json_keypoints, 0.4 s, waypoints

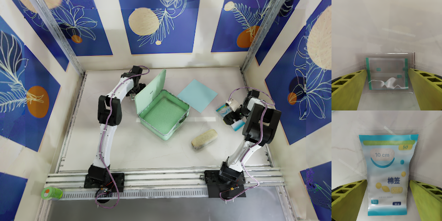R 347 -415 12, 27 21 -94, 58 -82 -2, 84. L 555 176 7, 32 7 -94, 21 -98 0, 83. Camera -154 -23 971, 50 1 -86, -3 -100 -2
{"right": {"points": [314.9, -439.8, 125.1, 316.7, -372.0, 13.1, 376.9, -457.4, 11.2]}, "left": {"points": [516.0, 167.5, 120.2, 565.5, 125.2, 7.0, 544.2, 226.0, 6.9]}}

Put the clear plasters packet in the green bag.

{"right": {"points": [316.8, -440.3, 186.3, 334.1, -393.3, 72.7, 370.0, -445.3, 74.3]}, "left": {"points": [509.1, 169.2, 158.2, 546.6, 147.2, 42.0, 534.1, 209.1, 43.4]}}
